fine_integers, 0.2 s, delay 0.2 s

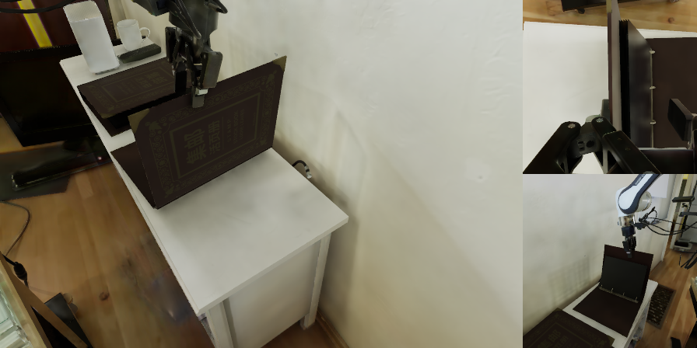R 463 -125 264, -25 5 -97, 14 99 2, 59. Camera 182 -589 570, 50 52 -69, 70 -72 -3
46284,-12457,26400,-2040,-28731,-524,5907

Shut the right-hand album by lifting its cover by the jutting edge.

46720,-5149,26824,-2515,-28636,3130,5849
